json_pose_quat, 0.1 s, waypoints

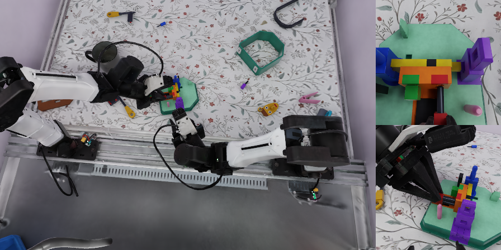R 108 30 91, 79 51 -33, 55 -83 2, 35. L 203 96 49, 18 -68 -71, -97 -25 0, 10. Camera -154 -21 854, 31 2 -95, 8 -100 1
{"right": {"position": [0.108, 0.030, 0.091], "rotation": [0.159, -0.778, -0.240, -0.558], "gripper": 0.035}, "left": {"position": [0.203, 0.096, 0.049], "rotation": [0.232, 0.732, -0.565, 0.300], "gripper": 0.010}}

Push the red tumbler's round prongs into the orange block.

{"right": {"position": [0.108, 0.029, 0.090], "rotation": [0.157, -0.779, -0.242, -0.556], "gripper": 0.036}, "left": {"position": [0.203, 0.098, 0.052], "rotation": [0.235, 0.728, -0.565, 0.308], "gripper": 0.000}}
